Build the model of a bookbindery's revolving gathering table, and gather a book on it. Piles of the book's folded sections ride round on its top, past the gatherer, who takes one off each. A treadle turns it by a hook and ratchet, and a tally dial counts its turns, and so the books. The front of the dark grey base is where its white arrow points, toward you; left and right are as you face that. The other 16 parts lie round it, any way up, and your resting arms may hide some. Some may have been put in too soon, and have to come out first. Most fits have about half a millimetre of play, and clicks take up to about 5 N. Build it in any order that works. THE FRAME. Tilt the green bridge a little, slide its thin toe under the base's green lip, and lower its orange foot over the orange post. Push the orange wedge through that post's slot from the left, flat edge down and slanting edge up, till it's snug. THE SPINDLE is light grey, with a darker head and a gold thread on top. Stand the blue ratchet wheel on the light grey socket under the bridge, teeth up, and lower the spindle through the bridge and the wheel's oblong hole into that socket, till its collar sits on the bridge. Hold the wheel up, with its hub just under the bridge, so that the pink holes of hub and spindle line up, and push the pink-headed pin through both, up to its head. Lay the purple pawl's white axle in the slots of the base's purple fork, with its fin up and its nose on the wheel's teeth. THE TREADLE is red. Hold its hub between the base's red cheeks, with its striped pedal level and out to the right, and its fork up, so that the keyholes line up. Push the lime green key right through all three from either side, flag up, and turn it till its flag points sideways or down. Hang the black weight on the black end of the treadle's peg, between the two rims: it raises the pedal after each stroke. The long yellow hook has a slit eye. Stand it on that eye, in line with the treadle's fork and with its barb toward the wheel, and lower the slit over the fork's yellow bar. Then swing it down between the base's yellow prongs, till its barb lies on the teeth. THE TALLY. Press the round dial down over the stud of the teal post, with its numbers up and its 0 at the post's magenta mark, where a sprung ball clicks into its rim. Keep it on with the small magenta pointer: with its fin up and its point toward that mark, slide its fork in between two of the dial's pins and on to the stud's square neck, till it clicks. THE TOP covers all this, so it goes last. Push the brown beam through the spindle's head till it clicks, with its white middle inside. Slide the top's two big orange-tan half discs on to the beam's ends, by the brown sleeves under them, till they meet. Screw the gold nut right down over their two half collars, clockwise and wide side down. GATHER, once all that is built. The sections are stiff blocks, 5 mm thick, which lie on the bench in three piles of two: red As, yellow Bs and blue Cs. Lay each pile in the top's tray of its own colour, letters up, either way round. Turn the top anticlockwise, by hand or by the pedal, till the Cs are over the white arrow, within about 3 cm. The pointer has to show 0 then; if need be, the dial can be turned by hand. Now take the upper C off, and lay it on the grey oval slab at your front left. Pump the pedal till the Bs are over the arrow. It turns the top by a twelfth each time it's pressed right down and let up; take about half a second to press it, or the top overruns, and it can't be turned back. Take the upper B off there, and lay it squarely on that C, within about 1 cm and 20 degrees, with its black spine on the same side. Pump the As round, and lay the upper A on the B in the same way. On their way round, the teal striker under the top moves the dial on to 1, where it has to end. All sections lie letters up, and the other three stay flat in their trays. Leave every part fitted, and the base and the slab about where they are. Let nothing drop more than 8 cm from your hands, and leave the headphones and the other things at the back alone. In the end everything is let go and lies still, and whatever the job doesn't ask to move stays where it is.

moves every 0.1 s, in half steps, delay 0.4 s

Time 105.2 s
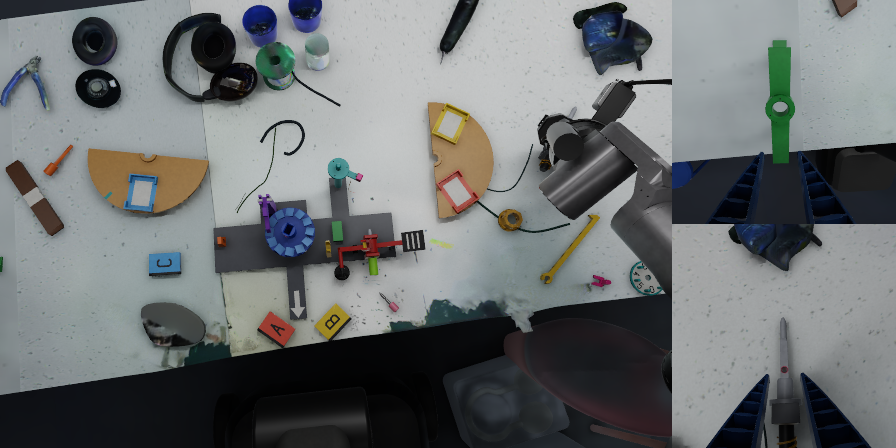C580 R610707326531582549584500446031e597611239 L350678243501600498600499507033e375577196

L498518498
L496518498
L496518498
L496516498
L498514498
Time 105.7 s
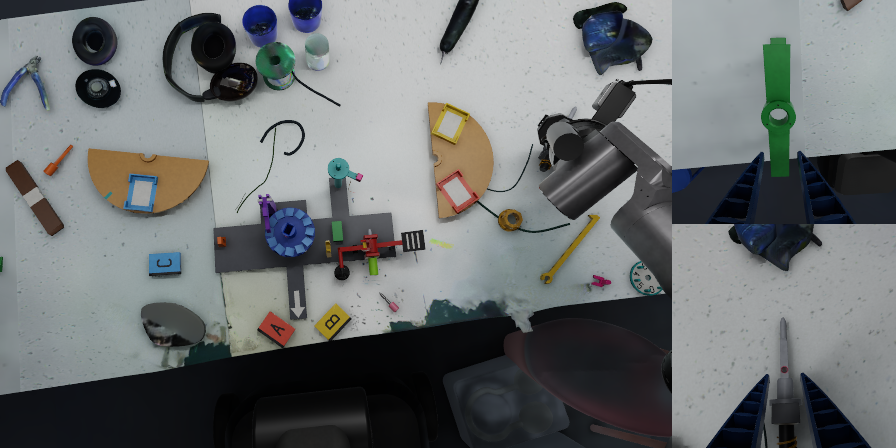C580 R610707326531582549584500446031e597611239 L351684243501600498600499507033e375580197

L496512498
L496512498
L496512498
L498510498500502502500
L498508498
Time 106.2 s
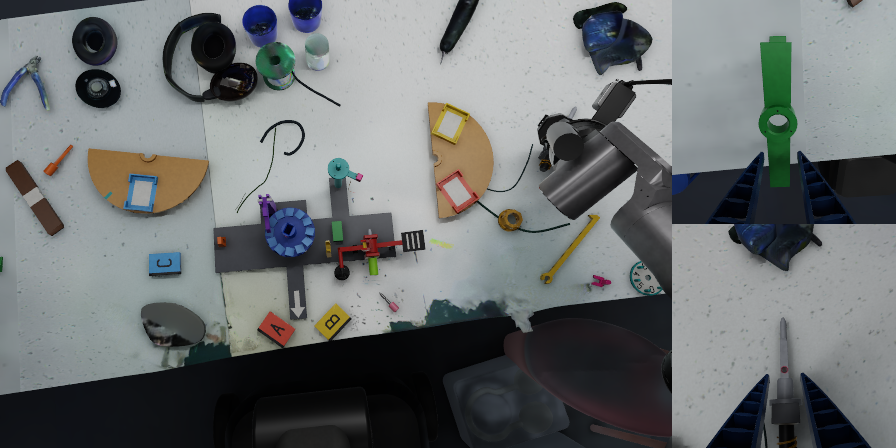C580 R610707326531582549584500446031e597611239 L351688243501600498600499507033e375582198

L498508498
L498510498
L498510500
L496510498
L496510498
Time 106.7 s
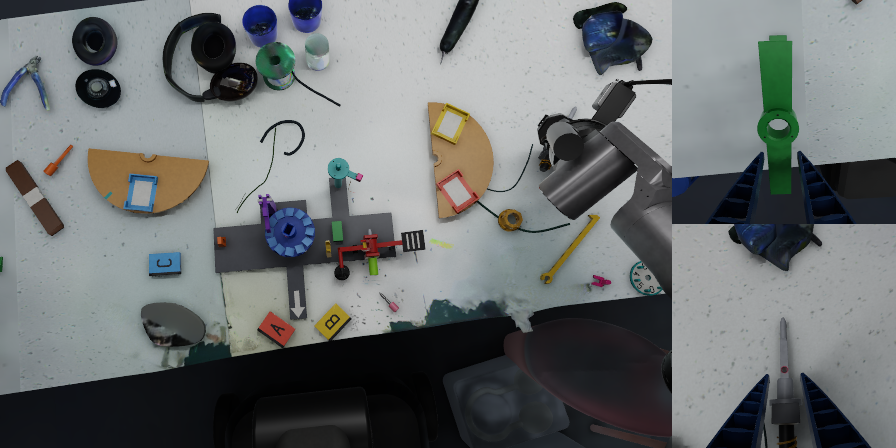C580 R610707326531582549584500446031e597611239 L351690243500600498600500506033e375584198

L496510498
L498510500
L498508498
L496504498
L496502498
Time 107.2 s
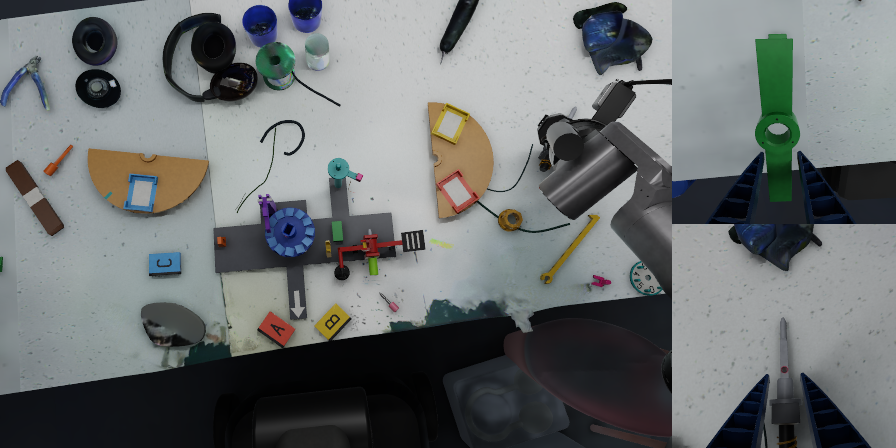C580 R610707326531582549584500446031e597611239 L351692243500600498600500506033e375585199

hold
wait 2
L498502500500500500479
L498500500500500500479
L500500500500500500488
L500500500500500500489
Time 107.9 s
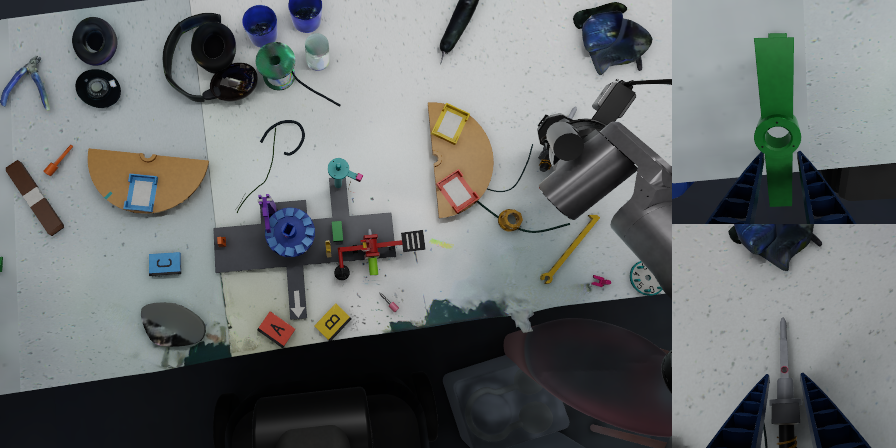C580 R610707326531582549584500446031e597611239 L351694243500600498600500506033e376586199

L500500500500500500489
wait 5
L500488502
L502476504
L502468506
L501468508502502500490
L500476506
L503480514504504500490
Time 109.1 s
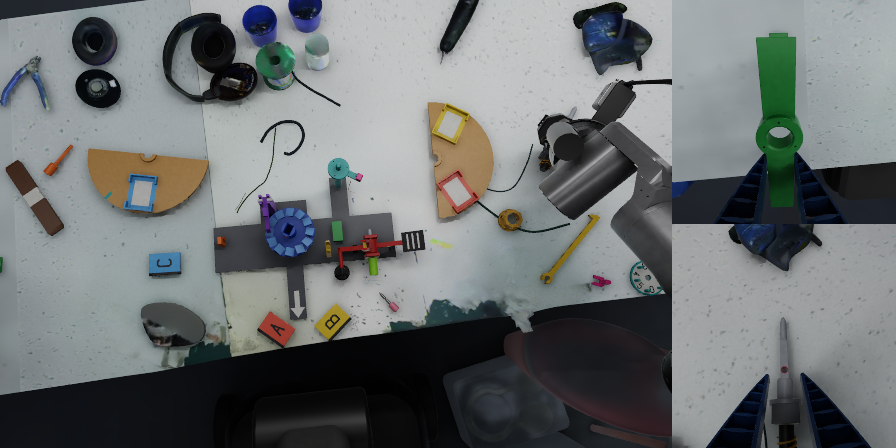C580 R610707326531582549584500446031e597611239 L350693242500600498600500506024e376585199

L506482523506508500490
L506480527506508502490
L504478526506508502490
L506478529506508500490
L506478527506508500490
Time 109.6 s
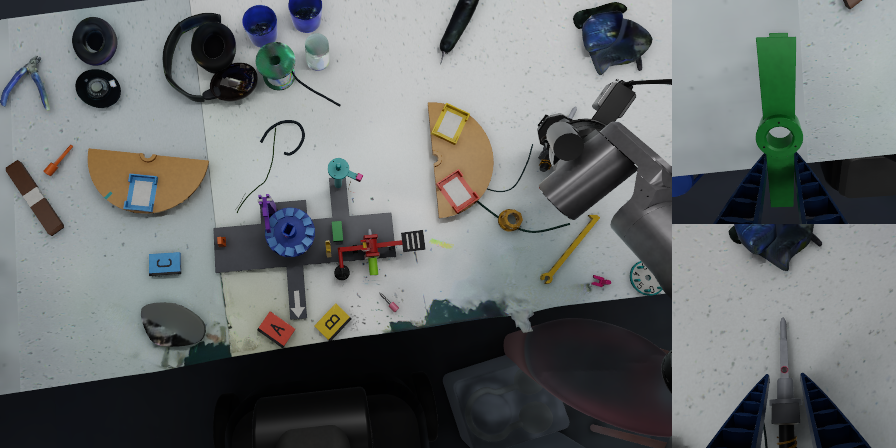C580 R610707326531582549584500446031e597611239 L351687243500600499600500505024e375582198

L506480527504508502490
L504482522504506502490
L508484525506506500490
L508482525506508500490
L508480529506508502490
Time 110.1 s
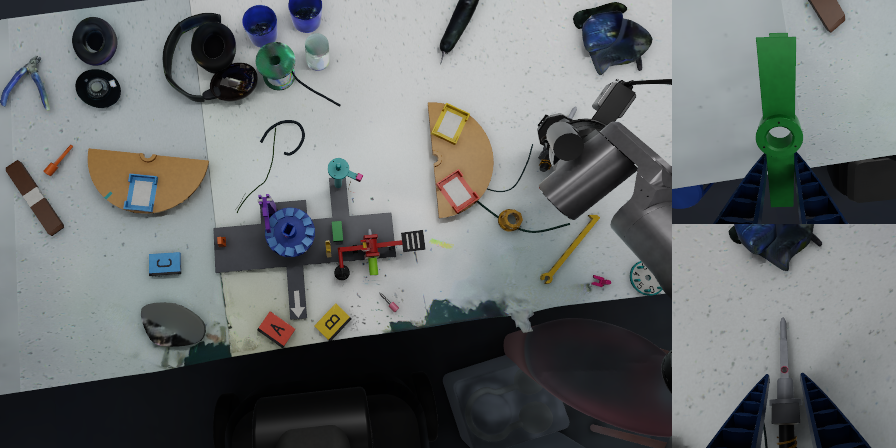C580 R610707326531582549584500446031e597611239 L352682250499600504600501497024e375579198

L510480527506508502490
L510480527506508502490
L508480527506508502490
L510480527506508500490
L508484523504506500490
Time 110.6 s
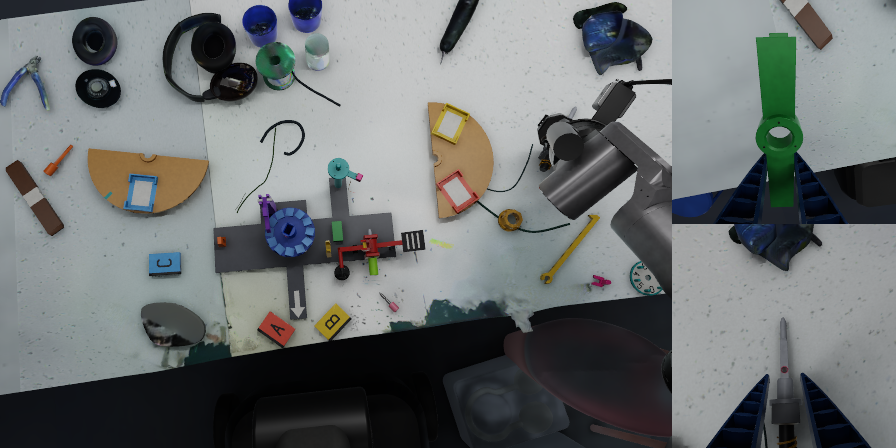C580 R610707326531582549584500446031e597611239 L354678255498600508600503491024e376578198

L512486521504506502490
L520488522506508502490
L524488524506508502490
L520486522506508502490
L520486524506508502490
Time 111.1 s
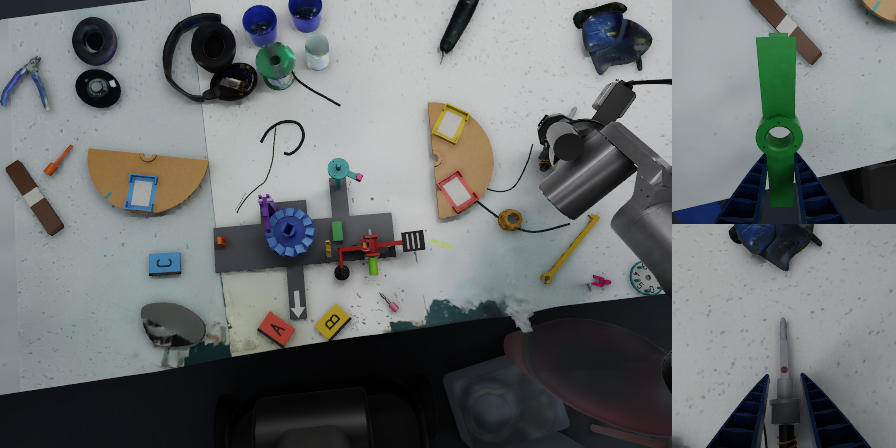C580 R610707326531582549584500446031e597611239 L357675261497599511599505485024e376577199

L520486522506508502490
L522486524506508502490
L519488519504506502490
L521490518506506502490
L525492518506508502490
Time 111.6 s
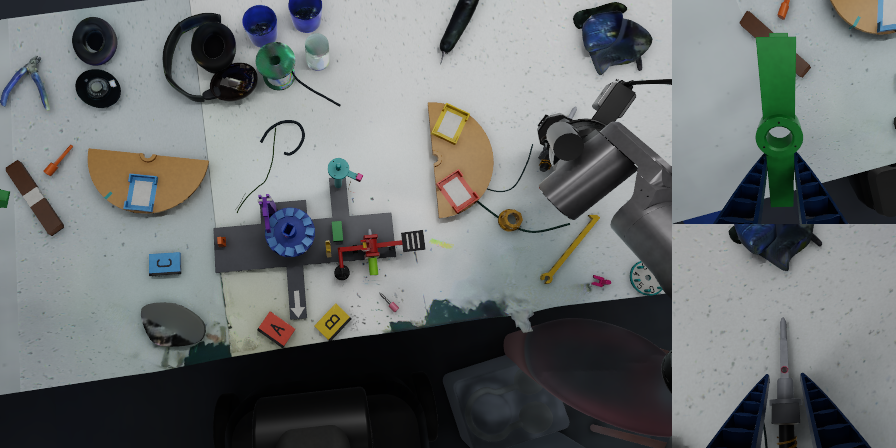C580 R610707326531582549584500446031e597611239 L362673265496599515597508478024e376575198

L525492518506508502490
L525490518506508502490
L527490518506508502490
L527490520506508502490
L527492518506508502490
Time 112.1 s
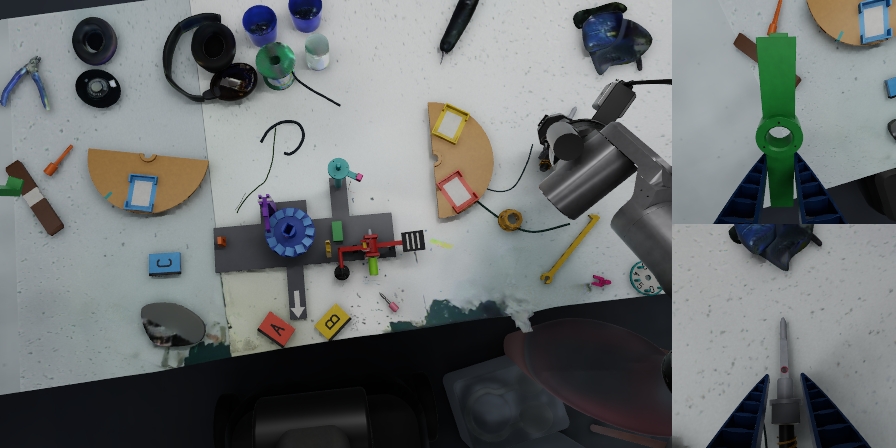C580 R610707326531582549584500446031e597611239 L367671269495598519596511473024e376575198

L523492518504508502490
L525494516504508502490
L527494516506508502490
L531494514506508502490
L529494516506508504490
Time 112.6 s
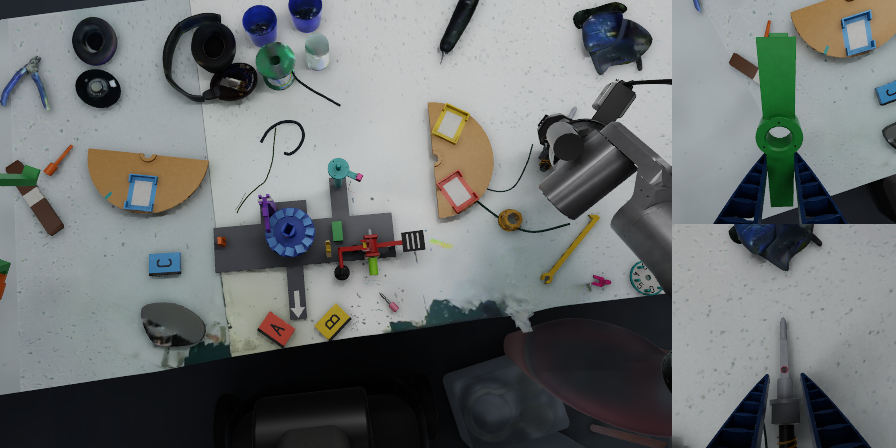C580 R610707326531582549584500446031e597611239 L374670273494597524594514467024e376574199

L529494516506508504490
L529494516504508502490
L529494516504508502490
L525494514506506502490
L527494512506508502490
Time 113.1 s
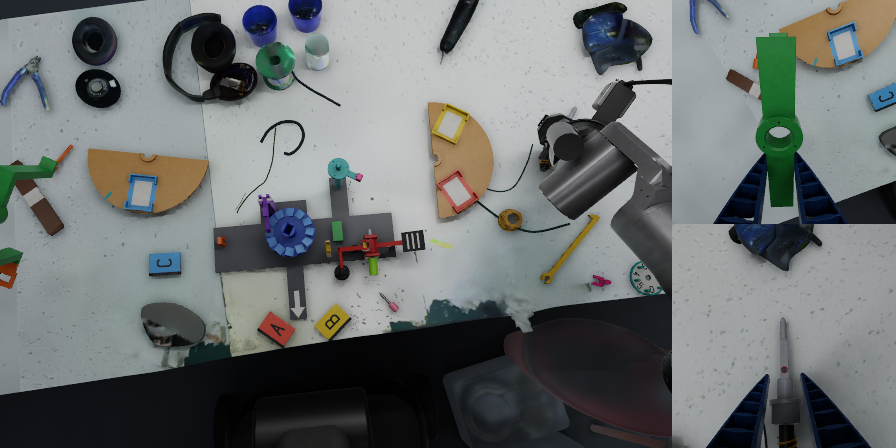C580 R610707326531582549584500446031e597611239 L380669276492596528591518462024e376574200

L527496512504508502490
L531496514504508502490
L531496514506508504490
L529494514506508504490
L529494512504508504490
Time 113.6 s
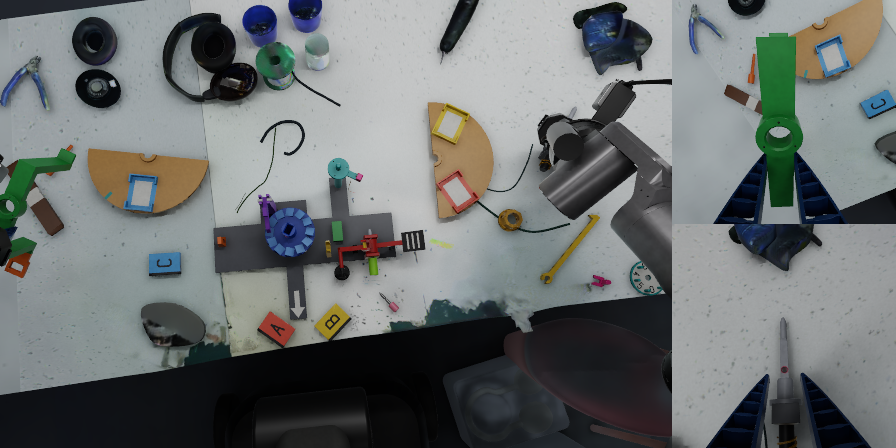C580 R610707326531582549584500446031e597611239 L387668279492595531588522458024e377575201

L529496512504508504490
L527496512504508502490
L525496512506506502490
L527496512506506504490
L531496510504508504490
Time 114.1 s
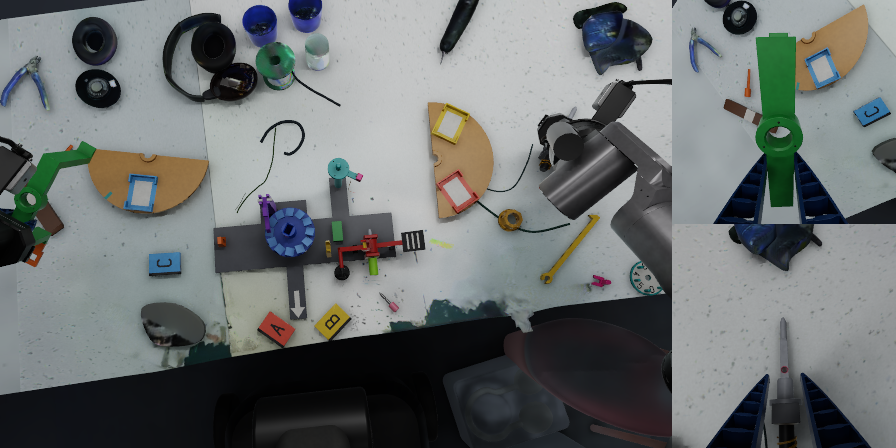C580 R610707326531582549584500446031e597611239 L393668281491593535585526454024e377576203

L531496512504508504490
L529496512506508504490
L529496512506508504490
L529498510504508504490
L525498510504506502490
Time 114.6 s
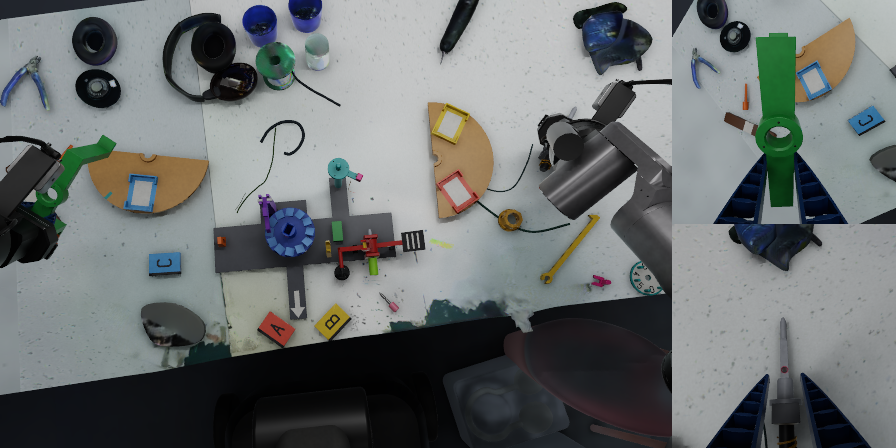C580 R610707326531582549584500446031e597611239 L400668284490591539580531449024e378578206

L525498508502506502490
L527498508500506504490
L531498510500508504490
L529496512500508504490
L529496510500508504490
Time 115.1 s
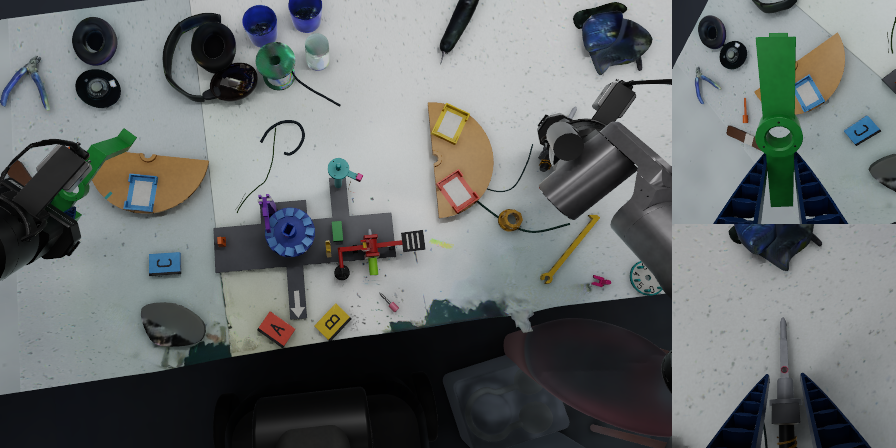C580 R610707326531582549584500446031e597611239 L407667286489590543576535446024e379580209

L529496512500506504490
L529498510500506504490
L525498512500506504490
L523498510498506504490
L525496510498506504490
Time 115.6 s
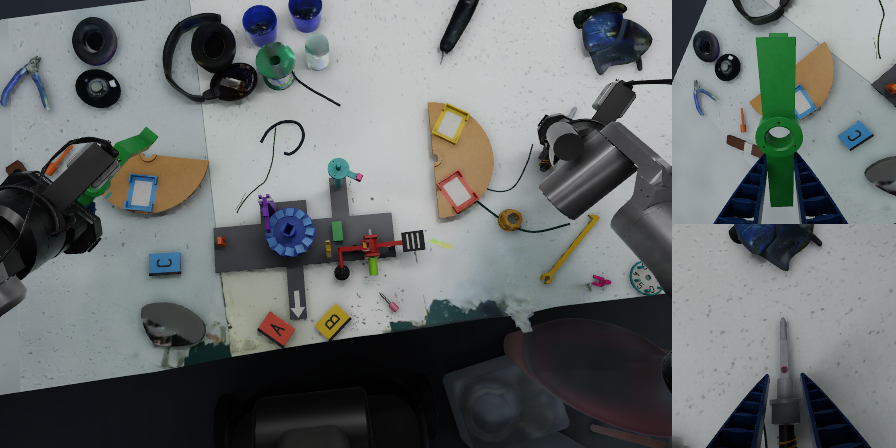C580 R610707326531582549584500446031e597611239 L414667288489590543572537441024e381583215

L527496510496506504490
L527498510496506504490
L529498510496506502490
L529498508494506502490
L527496510494506504490
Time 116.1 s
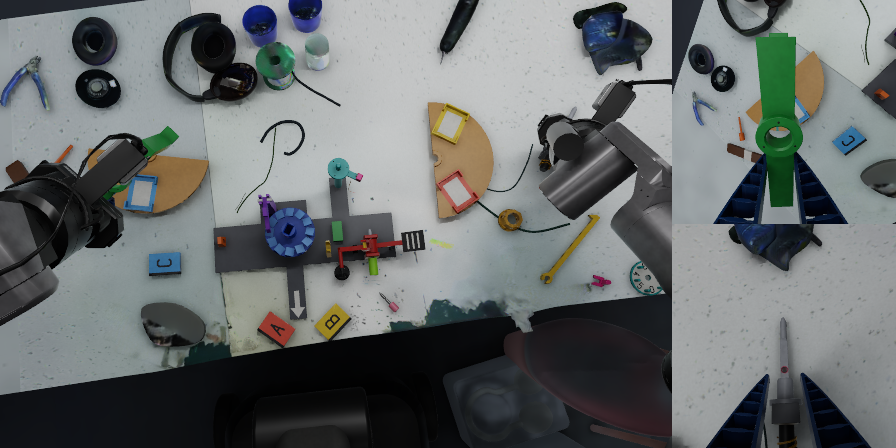C580 R610707326531582549584500446031e597611239 L421667290488590541567538436024e384585221

L523498510496506504490e520486528
L525498508498506502490e520482526
L525496510496506504490
L529496510496506504490
L529496508496506502490
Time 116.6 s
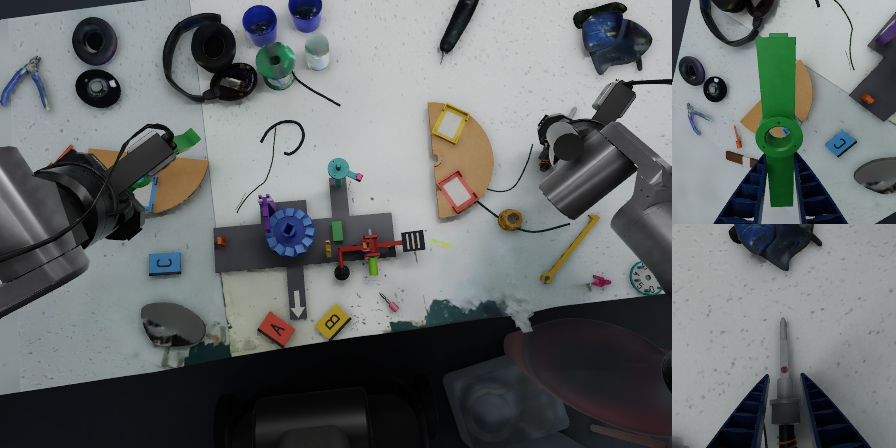C580 R610707326531582549584500446031e597611239 L428667292488592537563536431024e389587227

L530498506494506502490
L527498508496506504490e528480526
L529498510496506504490e530476526
L523496510496506504490
L525496508496506502490
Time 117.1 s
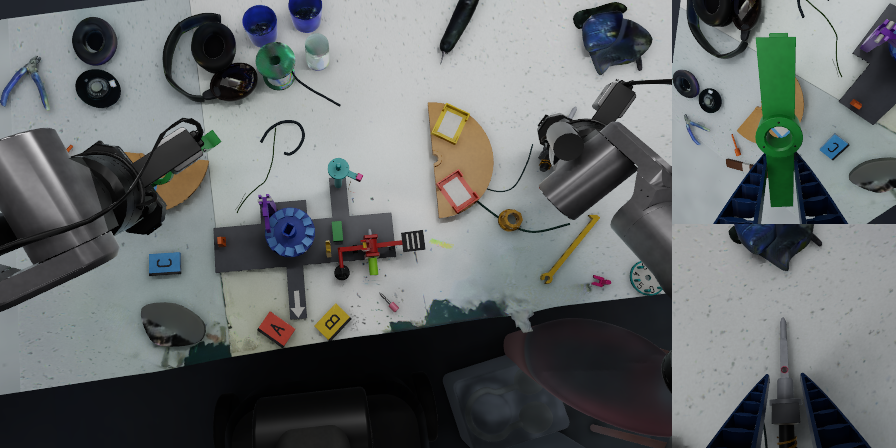C580 R610707326531582549584500446031e597611239 L435667293488593534558534426024e395585233

L526498506496506502490
L528496506496506502490e529482520
L528496506496506502490e533476520
L527496508496508504490
L530498506494508504490
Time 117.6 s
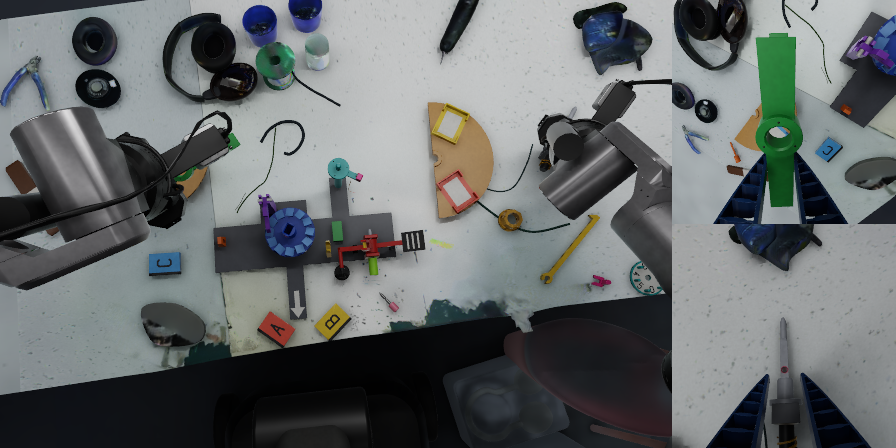C580 R610707326531582549584500446031e597611239 L442668295488595530553532421024e402583239

L530498506494506502490
L526496506496504502490
L526496504498506502490e531478514
L530496502496506502490e533474514
L528494504496506504490
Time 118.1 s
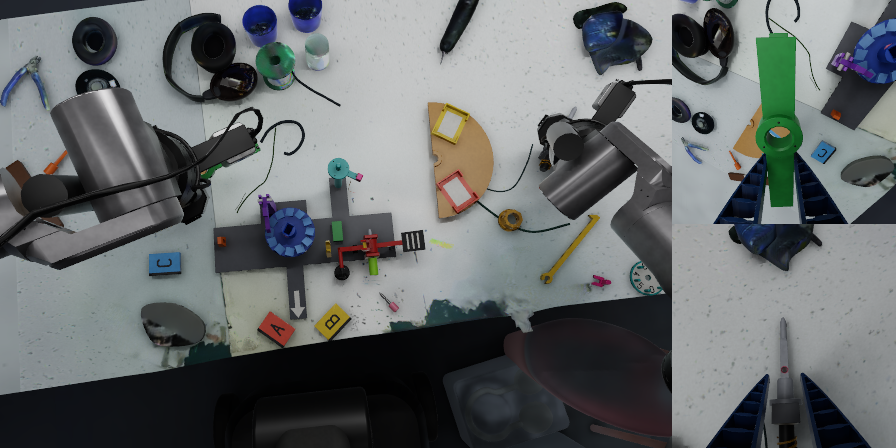C580 R610707326531582549584500446031e597611239 L450668296487596526547529417024e409580244

L530496504496508502490
L528498502494508502490
L530496502494506502490
L532496502496506502490e537482511
L528496502496506502490e533478508
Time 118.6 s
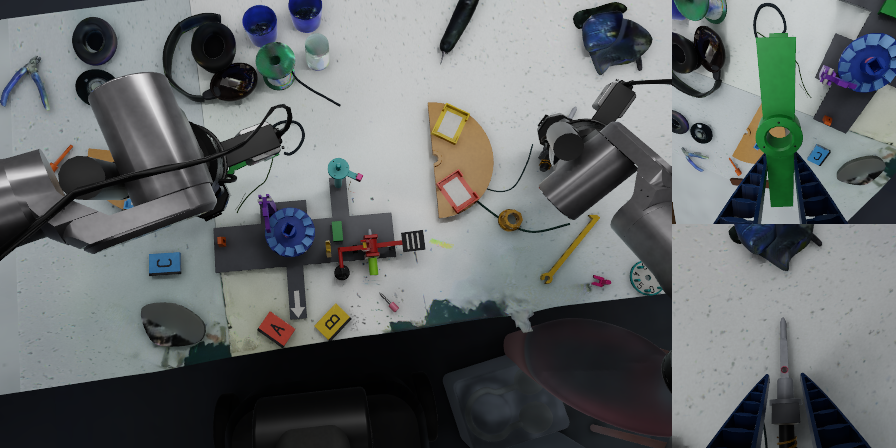C580 R610707326531582549584500446031e597611239 L457667296487597522542526413024e417578248

L520496497498506502490
L523498490496506502490
L525500484494508502490
L525498484494506502490
L525496486494506500490e526480504
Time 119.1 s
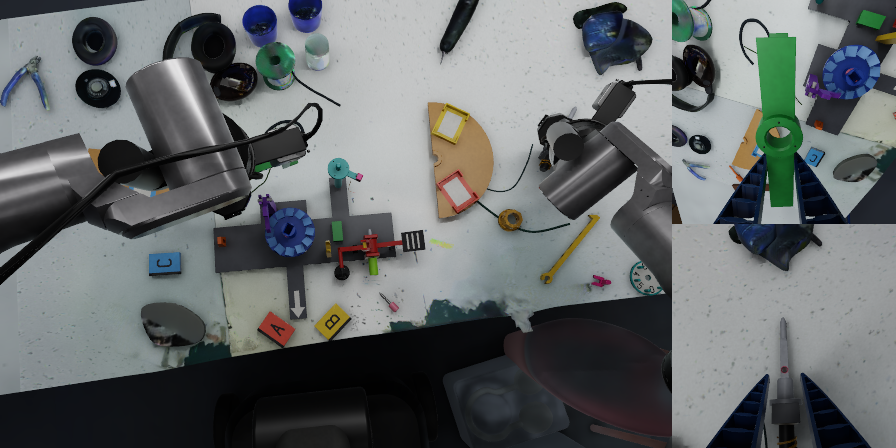C580 R610707326531582549584500446031e597611239 L464667296487597518537522410024e425576250

L527496486496508500490e528478502
L523496490498508502490
L519498487496506502490
L513504485494506502490
L513508483494506502490
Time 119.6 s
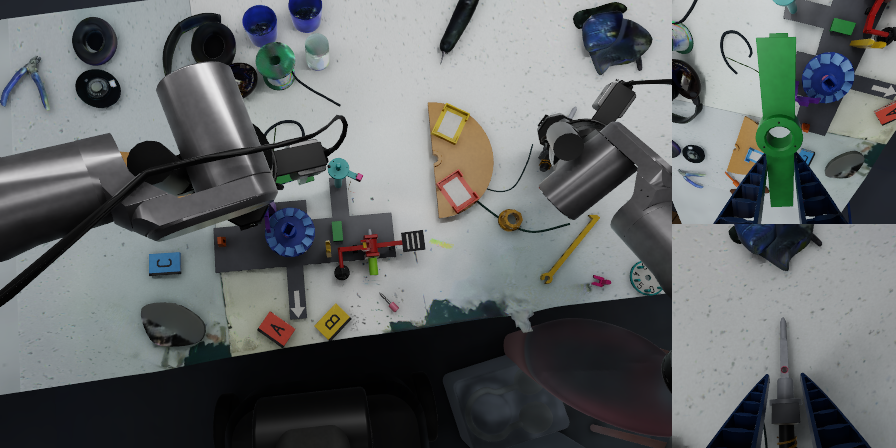C580 R610707326531582549584500446031e597611239 L470668291487598513531517406024e430575251

L514514479494506500490e516494501
L512514477494508500490e514492501
L510512479496508502490
L514514477494508502490
L514514479494508502490
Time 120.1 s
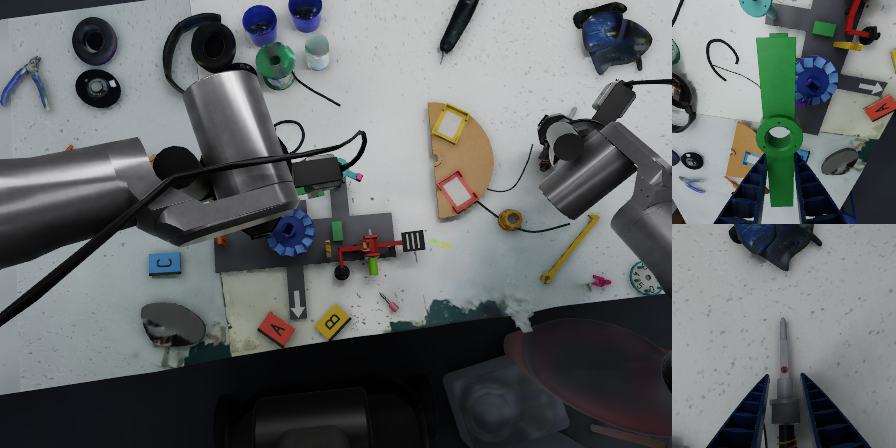C580 R610707326531582549584500446031e597611239 L474669287487599510525513404024e433574252

L507510484496504502490
L503514492496504500490
L498518496496504500490
L498520498496504500490
L500518500496504500490
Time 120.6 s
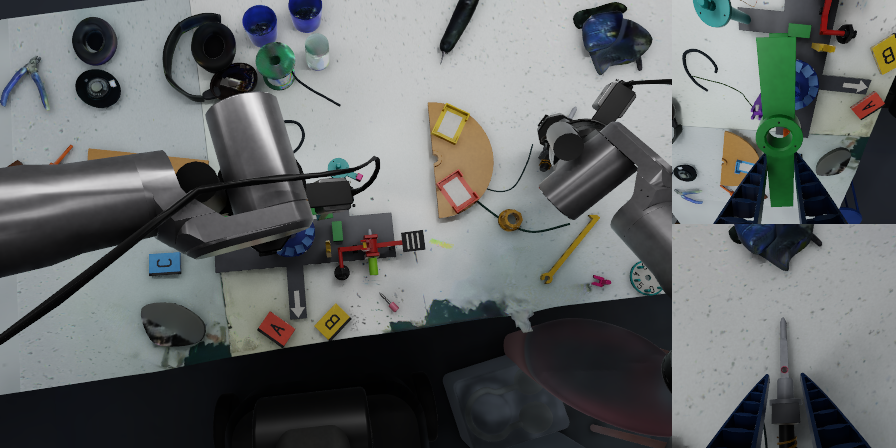C580 R610707326531582549584500446031e597611239 L477673282486599506519509402024e436575252

L500516500496504500490
L500514500
L500512500498502500490
L500512500
L500510500498502500490
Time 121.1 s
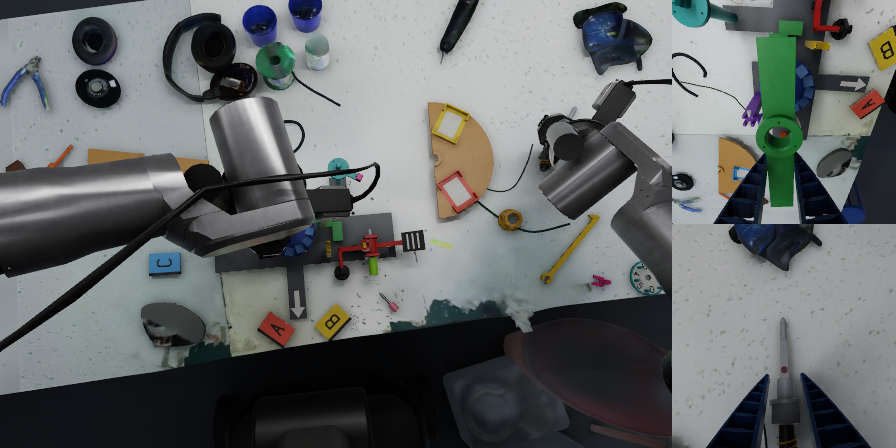C580 R610707326531582549584500446031e597611239 L476677281486599503515505401024e437578253

L498510500
L498508500498502500490
L500508500
L502508500498502500490
L500508500
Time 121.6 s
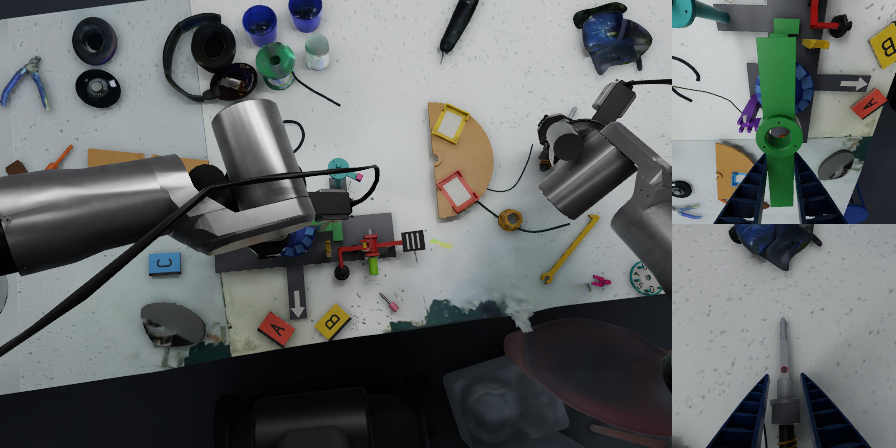C580 R610707326531582549584500446031e597611239 L476680281487599502513503401024e438580253

L500508500498502500490
L500508500
L500508500498502500490
L500508500
L500508498
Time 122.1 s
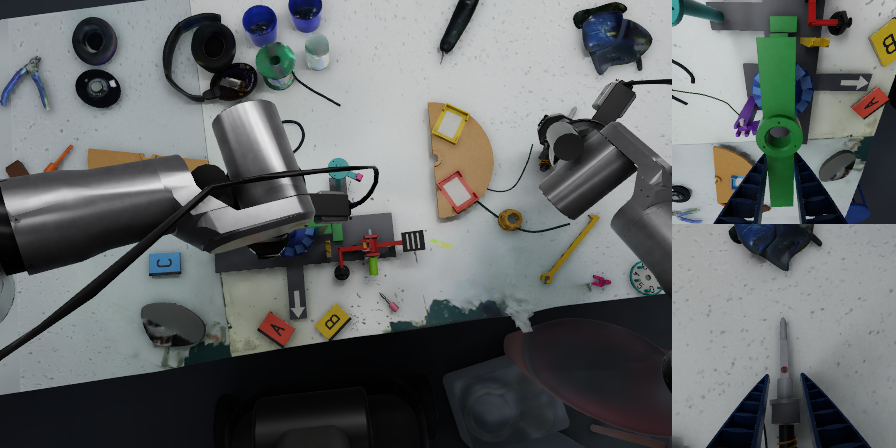C580 R610707326531582549584500446031e597611239 L476682281486599500511502401024e438582253

L500506498498502500490
hold
hold
hold
hold
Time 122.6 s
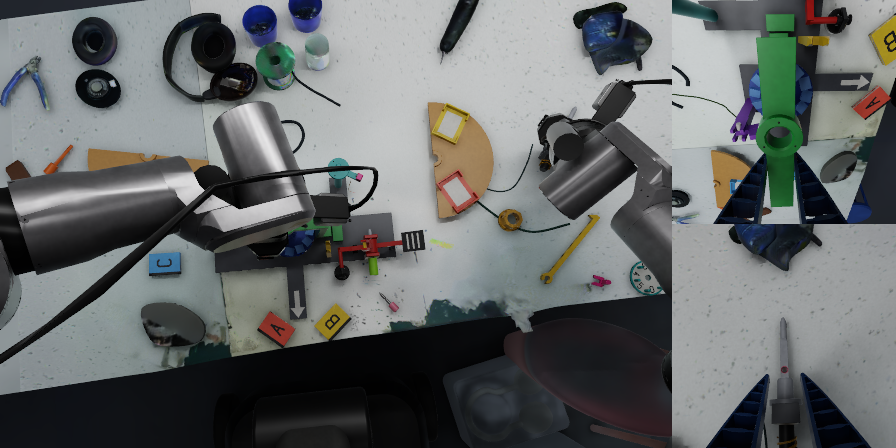C580 R610707326531582549584500446031e597611239 L476684281486599499509501400024e438583253

L502508500
L502516500500500502490
L502516500
L504512500
L508510503
L506506502
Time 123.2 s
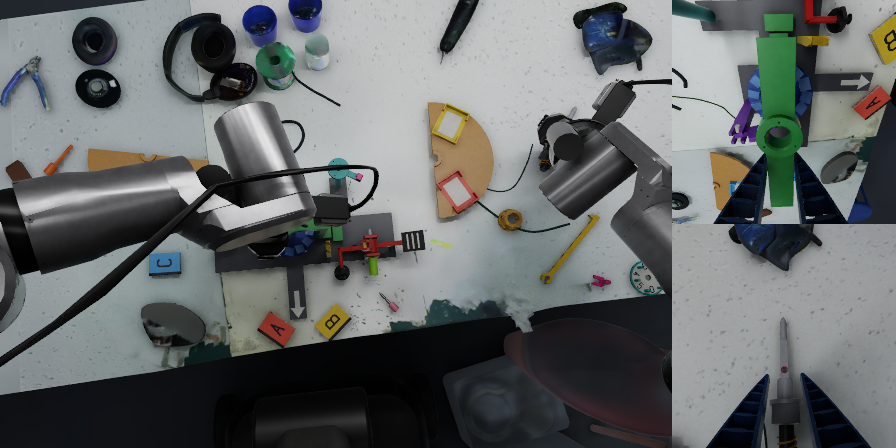C580 R610707326531582549584500446031e597611239 L476685281486599499509500400024e439584253

L508502503
L510502503
L510502501
L506502500
L502504500498500496490
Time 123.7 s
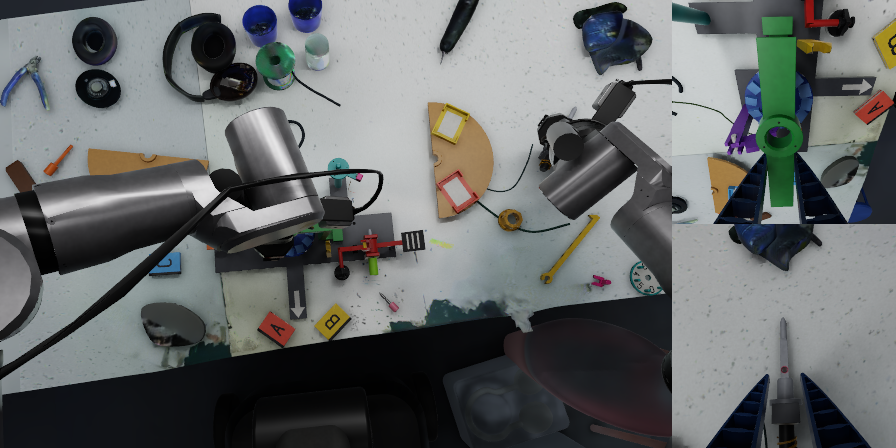C580 R610707326531582549584500446031e597611239 L477688281485599499509500400024e441586253

L498506500499500492490
L496506500501498492490
L496506500500500494490
L498504500
L496504500500500496490e480512499
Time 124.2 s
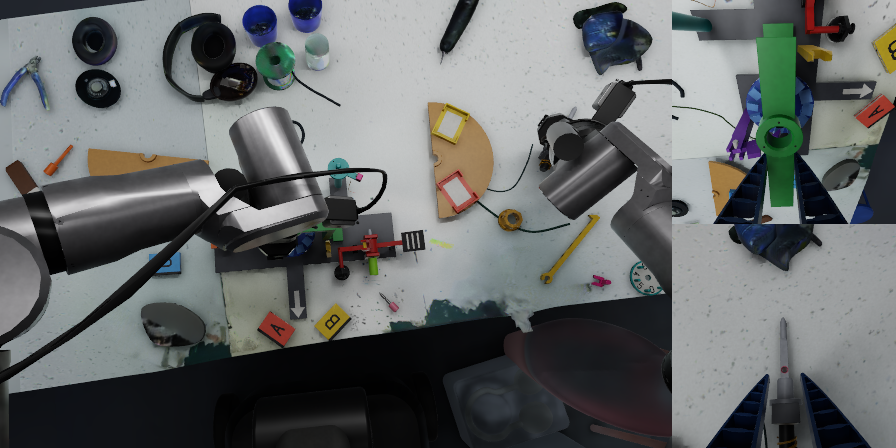C580 R610707326531582549584500446031e597611239 L478689281487599499509500400024e442587253

L496506500500500494490e474514496
L494508498500500494490
L496506498
L496506498500500494490
L496506498500500494490
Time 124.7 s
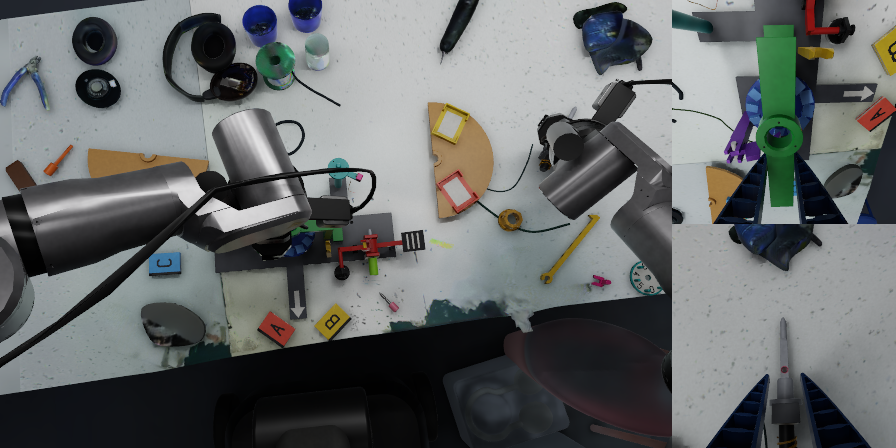C580 R610707326531582549584500446031e597611239 L478690281492600499509500400024e437588253

L494506500500500494490
L496506500
L498504500
hold
hold
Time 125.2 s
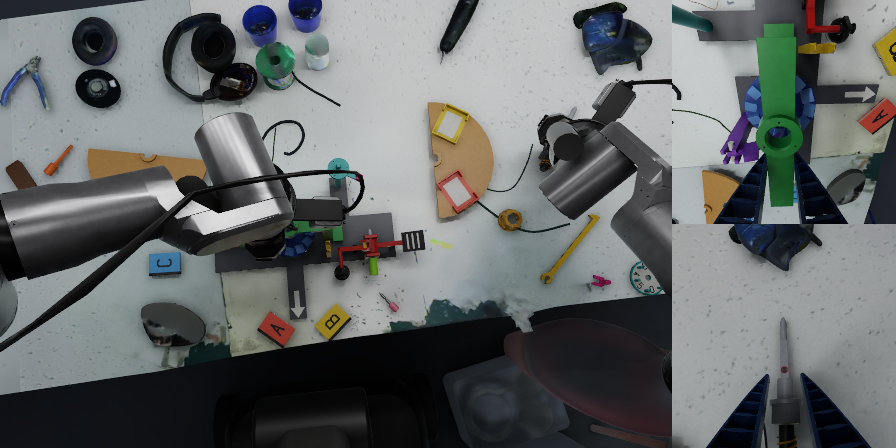C580 R610707326531582549584500446031e597611239 L476691281496600499509500400024e433589252

hold
L500500498500500498514
L500500498500500498508
hold
hold
hold
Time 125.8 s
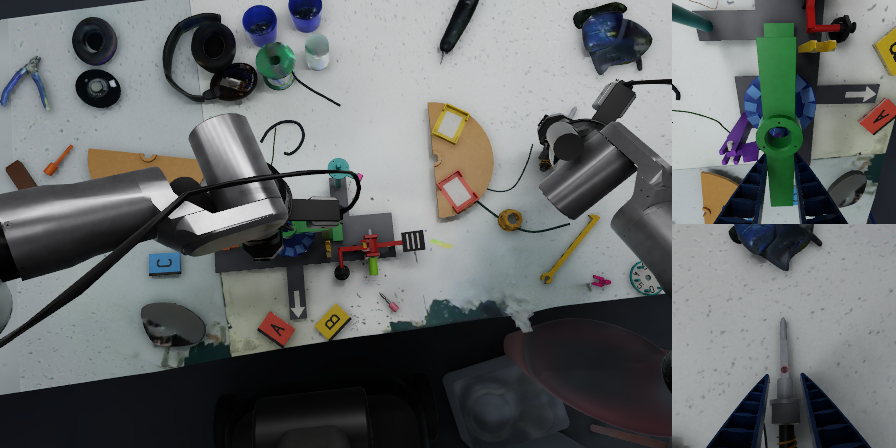C580 R610707326531582549584500446031e597611239 L476692281498600499509500400025e432589252

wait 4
L502488502
L502476502
L500470500
L498478498
L498478498
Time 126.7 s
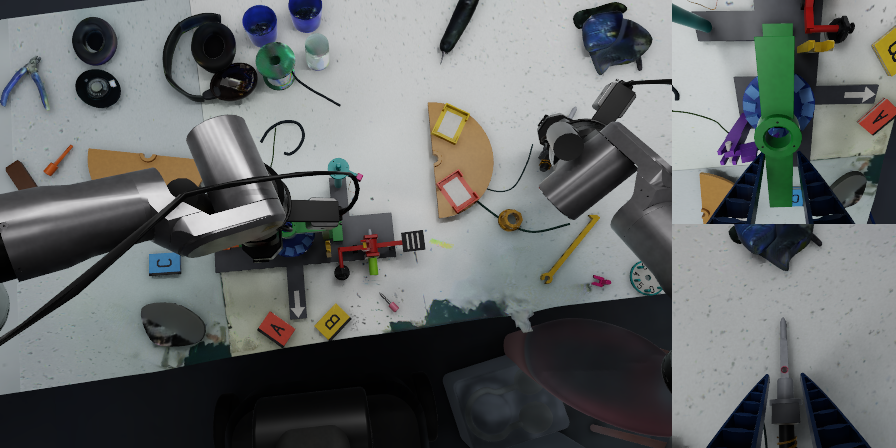C580 R610707326531582549584500446031e597611239 L476692280498600499509500400032e431589252

L500474498
L500470500
L500478500
L500490500
hold
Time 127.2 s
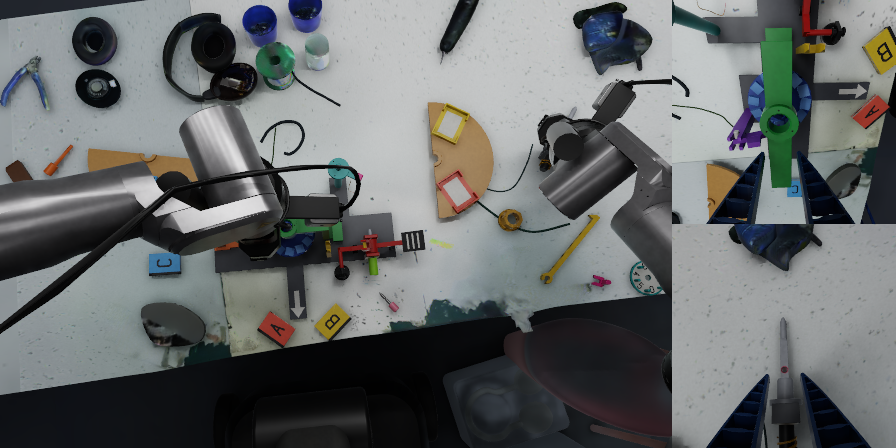C580 R610707326531582549584500446031e597611239 L476686281498600500509500400032e430586252

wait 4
L498502498498498498500e494500500
L499506492495494488500e476502494
L495512488490486475500e451506488
L489514485487476465500e429510479
L485510491489466457500e414510468
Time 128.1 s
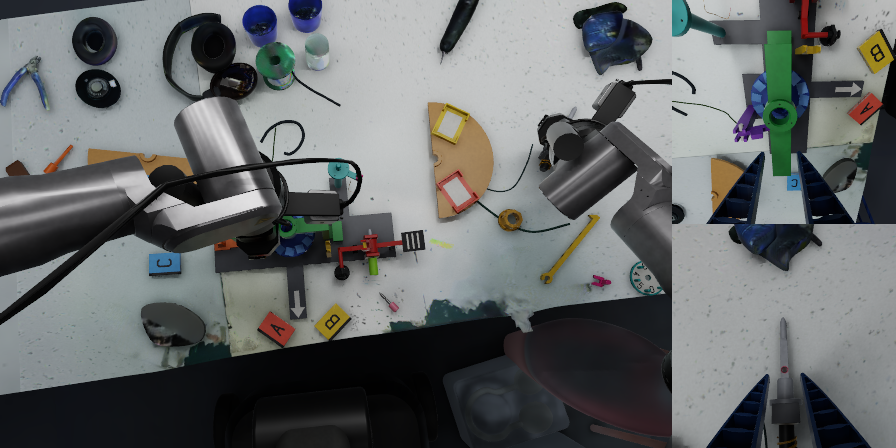C580 R610707326531582549584500446031e597611239 L476682281499600499509499400032e428583251

L476502504491458453500e405510457
L460496521497450454500e402508445
L439490540503442456500e401504433
L414484550509438463500e407500425
L387484558514434471500e416494420
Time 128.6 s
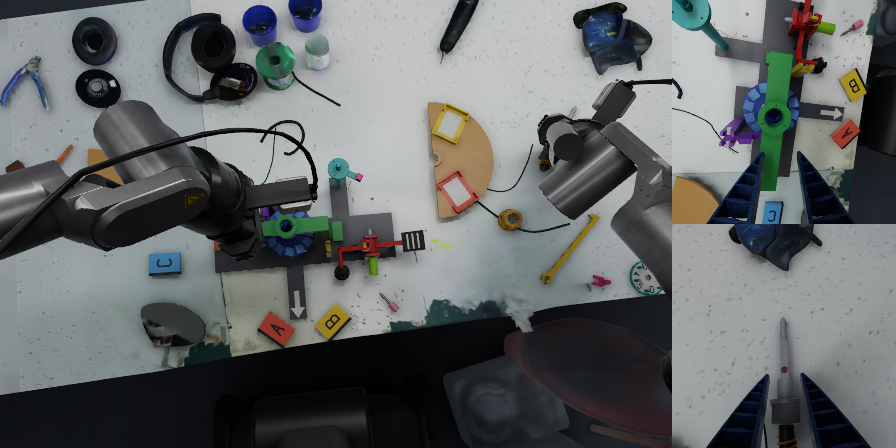C580 R610707326531582549584500446031e597611239 L476683279529595494526486405032e413585246

L370486555516436479500e430490421
L358490544513442489500e443488426
L367492530512450495500e459486437
L392494518510462499500e472488450
L431500505504478500500e484492471
